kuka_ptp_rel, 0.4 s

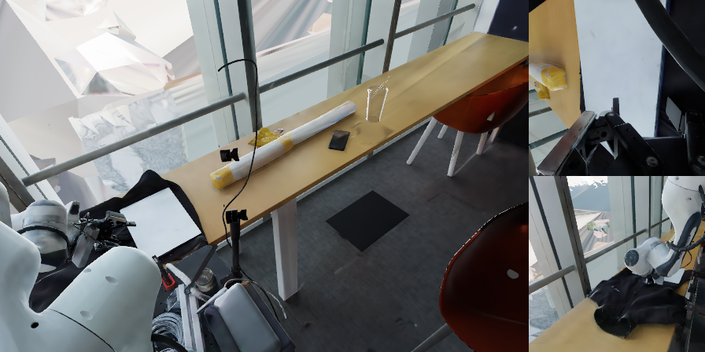R joints 33 54 -27 -108 -44 137 51, 569 -86 42, 1 -77 -64, -1 64 -77, 57. Camera -299 -121 863, 65 -39 -66, -57 -82 -7

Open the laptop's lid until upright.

PTP_REL {A1 -0.11, A2 -0.06, A3 0.16, A4 -0.02, A5 -0.13, A6 -0.10, A7 0.08}
